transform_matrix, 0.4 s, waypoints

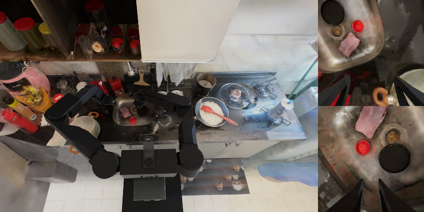R 490 94 68, -7 24 -97, 85 -49 -19, 24. L 436 297 153, -8 -23 -97, -94 34 0, 69. Camera -172 -27 1234, 50 -3 -87, -3 -100 2
right matrix: 0.522 0.850 -0.073 0.490 0.836 -0.493 0.242 0.094 0.169 -0.188 -0.968 0.068; gripper: 0.024
left matrix: -0.330 -0.941 -0.076 0.436 -0.913 0.339 -0.226 0.297 0.238 -0.005 -0.971 0.153; gripper: 0.069

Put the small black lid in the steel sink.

done
